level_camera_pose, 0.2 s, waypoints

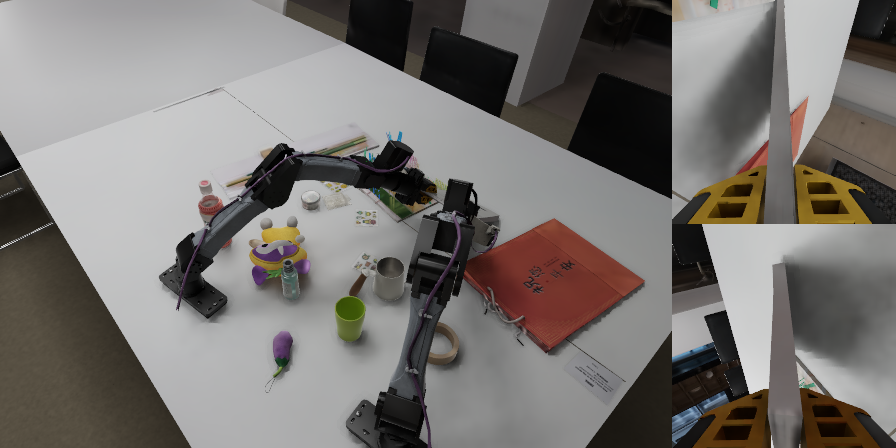R 350 835 918, 46 54 71, -43 83 -36, 11. L 271 835 1012, 84 50 22, 41 -84 35, 10. Camera 956, 0 69 73, 100 0 0
R587709479546554571457583464011 L568709503584550522541416535010

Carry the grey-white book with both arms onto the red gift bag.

R587703479546553571457583465000 L567703503584549522540415534000
